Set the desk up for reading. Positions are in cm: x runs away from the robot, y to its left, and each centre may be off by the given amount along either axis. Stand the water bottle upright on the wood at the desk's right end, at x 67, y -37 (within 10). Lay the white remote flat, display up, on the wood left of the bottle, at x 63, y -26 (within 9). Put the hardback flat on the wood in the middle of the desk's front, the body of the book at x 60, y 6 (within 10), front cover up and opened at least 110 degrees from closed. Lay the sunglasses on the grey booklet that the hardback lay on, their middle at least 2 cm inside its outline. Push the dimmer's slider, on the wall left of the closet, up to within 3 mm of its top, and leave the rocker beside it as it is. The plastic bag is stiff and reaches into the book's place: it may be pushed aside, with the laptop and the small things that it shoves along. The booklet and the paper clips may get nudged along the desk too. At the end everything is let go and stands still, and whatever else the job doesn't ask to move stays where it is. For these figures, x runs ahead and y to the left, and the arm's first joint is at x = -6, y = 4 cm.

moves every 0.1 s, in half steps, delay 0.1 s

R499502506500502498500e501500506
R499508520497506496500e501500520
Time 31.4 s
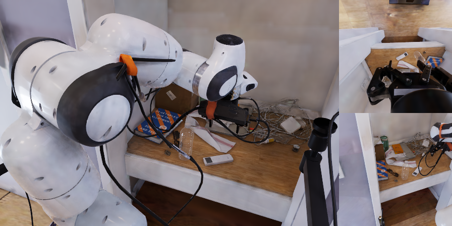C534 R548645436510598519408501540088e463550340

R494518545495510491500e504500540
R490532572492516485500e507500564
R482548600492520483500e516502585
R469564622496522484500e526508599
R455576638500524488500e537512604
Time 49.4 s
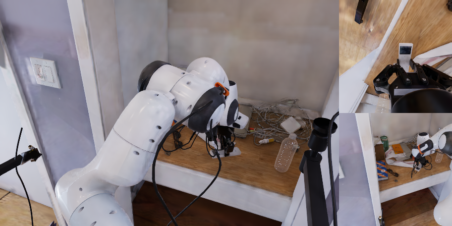C534 R562709477509600501480500598041e507582388

hold
R503500504
R503500504
R503500504
R503500504
R503500504
R503500504
R503500504
R503500504
R503500504
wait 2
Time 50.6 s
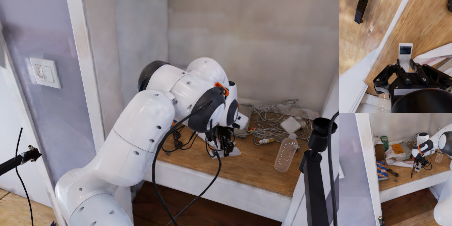C534 R563709477509600502480500598041e507582387

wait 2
R518502496500488498490
R533502489500476500490
R560502479500456500490
R581502472500440500490
R595504473500428500490
R602508476502422500490
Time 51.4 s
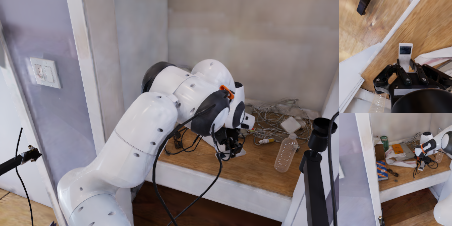C534 R574707472509600505453500588041e512584383

R604514479500420500490
R602516482500418500490
R600530482498420500490
R596540480498422500490
R577564485496440501490
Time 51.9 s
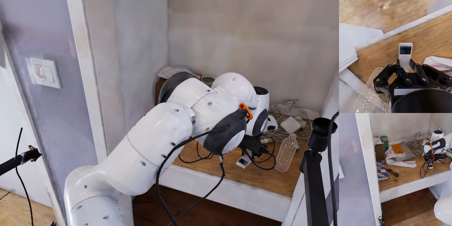C534 R590708467507599509420500560041e520590378

R557584492496456503490
R535584501496472503490
R519574507496484503490
R513548508496490501490
R513526506498492498490
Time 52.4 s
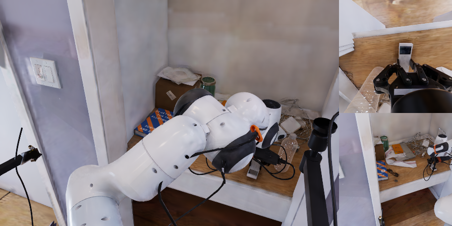C534 R595720465503599510411498546041e526599377

R513512506498494498490
R511508505498494498490
R510510503496494499521
R508510501496494499521
R506512499496496499521
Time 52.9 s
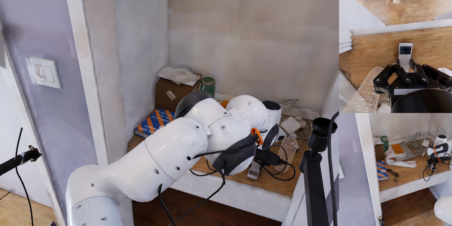C534 R596721466504599510410499544051e527601377

R504510499496498501515
R502506500498500500507
hold
hold
hold
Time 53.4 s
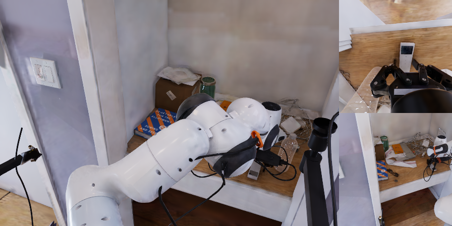C534 R597722466504599509410500544062e527603378

R498498498
R498498498
R497498496
R497498496
R497498496
R497498496
R497498496
R497498496
R497498496
R497498496
R497498496
R497498496
hold
R500496498
R500496498
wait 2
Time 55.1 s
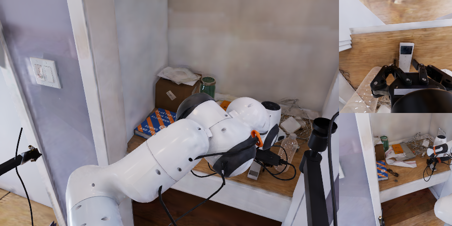C534 R597722466504599509410500544062e527603378

hold
hold
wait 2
R502472502
R500442502
R482414513500496500500
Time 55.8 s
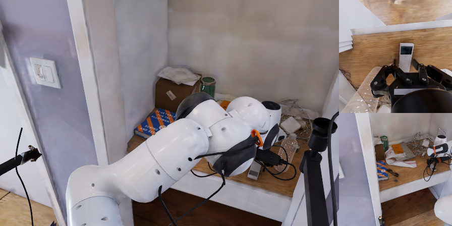C534 R597720466505599509410500544062e526600377

R458398520500492502500
R409420543501484504500
R371446561501476504500
R341474573501470506500
R332490582503468504500
